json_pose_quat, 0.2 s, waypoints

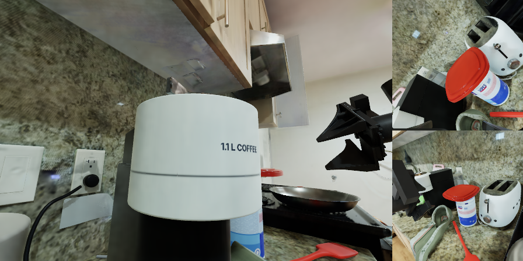R 412 -12 264, 96 14 -22, -8 -66 -75, 74. Camera 398 438 243, 65 -73 19, -75 -66 2
{"arm": {"position": [0.412, -0.012, 0.264], "rotation": [0.304, -0.730, 0.281, -0.544], "gripper": 0.074}}

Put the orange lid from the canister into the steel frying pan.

{"arm": {"position": [0.421, -0.010, 0.229], "rotation": [0.383, -0.682, 0.377, -0.496]}}
